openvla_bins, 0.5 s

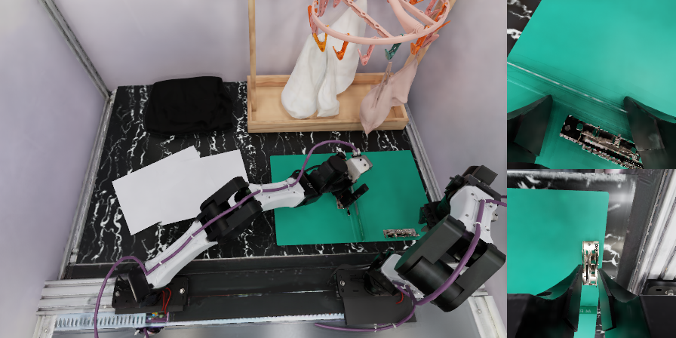R 488 160 846, 29 44 85, 7 87 -48, 20. L 310 46 971, 81 -11 58, 42 79 -44, 91. Camera 899, -1 -48 -88

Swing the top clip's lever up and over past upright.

128 128 128 128 128 128 55 124 126 117 124 119 132 255
